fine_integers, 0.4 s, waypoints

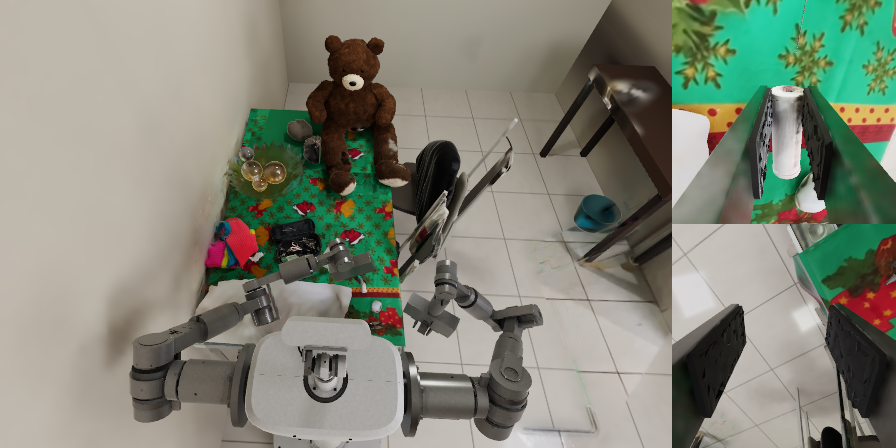R 277 -319 147, 1 0 -100, 50 87 0, 44. L 500 -110 48, 6 -34 -94, 17 -92 34, 16. Camera -150 -16 1395, 57 2 -82, 5 -100 2
27708,-31919,14655,8111,30294,29,4365,50025,-10956,4760,27803,2497,390,1561

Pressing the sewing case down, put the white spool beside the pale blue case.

27870,-31783,14753,8084,30257,92,4453,49990,-10945,2630,27839,2547,372,1402
